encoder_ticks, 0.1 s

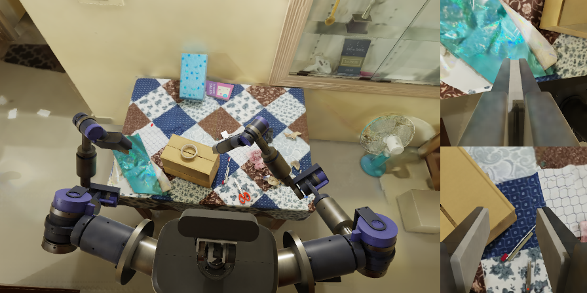R joints 148 -91 -118 -88 24 108 21, 493 8 288, 39 28 -88, 55 -84 -2, 31. L joints 56 72 -95 -116 -41 137 -31, 422 452 278, 11 -22 -97, -10 -97 21, 0. Camera -133 -1 1391, 49 2 -87, 7 -100 2
3728,1016,700,1052,2322,3272,2286,31,2681,2872,972,727,1585,3609,1692,0

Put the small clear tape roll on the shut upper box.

3736,1014,754,1046,2291,3391,2301,30,2681,2872,972,727,1585,3609,1692,0
